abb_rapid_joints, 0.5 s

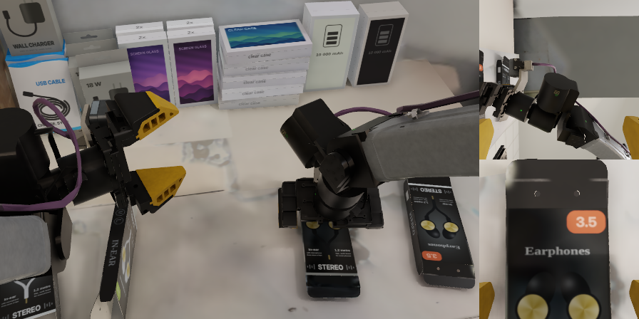R joints 18 93 50 -28 14 31, 324 -166 41, 37 -14 -92, -27 -96 4, 93. L joints -4 94 41 52 71 -90, 349 51 224, 27 -96 0, 3 0 100, 93. Camera -77 76 620, 68 -18 -71, -25 -97 0
T_ROB_R: MoveAbsJ [18.0,93.1,49.9,-28.4,14.1,31.2], vmax, fine, tool0;
T_ROB_R: g_MoveTo 93.0;
T_ROB_L: MoveAbsJ [-3.9,93.7,40.6,52.0,71.0,-90.2], vmax, fine, tool0;
T_ROB_L: g_MoveTo 93.0;

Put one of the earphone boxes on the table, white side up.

T_ROB_R: MoveAbsJ [18.1,94.4,48.0,-24.5,14.4,31.5], vmax, fine, tool0;
